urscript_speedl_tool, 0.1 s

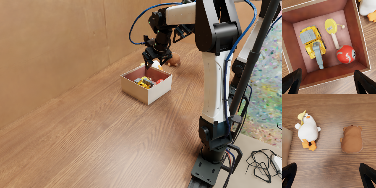R 211 328 992, -41 86 30, 60 0 80, 91. L 63 376 759, -16 94 31, 86 -2 51, 75. Camera 541, 0 58 81, 100 0 0

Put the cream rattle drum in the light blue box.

speedl(in_tool([0.000, 0.000, 0.000, 0.00, 0.00, 0.00]), a=5) # right
rq_move(3) # right
speedl(in_tool([-0.057, -0.036, -0.167, -0.05, 0.23, 0.11]), a=5) # left
rq_move(10) # left
